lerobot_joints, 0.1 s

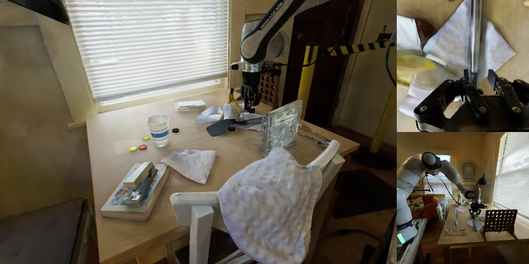R joints 11 33 -15 -107 12 139 -72, 635 -30 76, 0 0 -100, -89 46 0, 41. Camera 167 734 441, 64 -61 -47, -71 -70 -6
{"j1.pos": 10.9, "j2.pos": 33.2, "j3.pos": -14.6, "j4.pos": -107.3, "j5.pos": 11.5, "j6.pos": 139.1, "j7.pos": -71.6, "grip.pos": 46}

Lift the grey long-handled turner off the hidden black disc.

{"j1.pos": 10.5, "j2.pos": 36.2, "j3.pos": -13.8, "j4.pos": -106.9, "j5.pos": 12.4, "j6.pos": 141.6, "j7.pos": -72.1, "grip.pos": 46}
